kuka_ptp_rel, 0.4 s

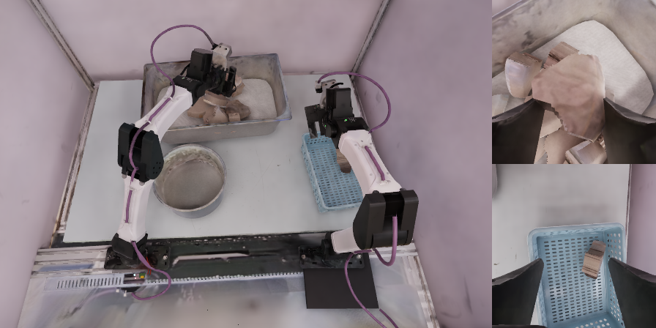R joints 5 83 67 -30 11 -10, 385 -307 189, 71 -13 -69, 8 -96 26, 83. L joints -23 133 121 -21 9 0, 576 33 176, 71 -47 -53, -50 -86 8, 64. Camera -158 -29 966, 46 -1 -89, -1 -100 1

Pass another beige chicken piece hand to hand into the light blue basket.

R: PTP_REL {A1 -2.65, A2 4.66, A3 6.53, A4 -1.43, A5 -13.64, A6 9.38}
R: GRIP(83.5)
L: PTP_REL {A1 0.94, A2 -0.29, A3 -1.50, A4 3.15, A5 8.74, A6 0.90}
L: GRIP(52.8)
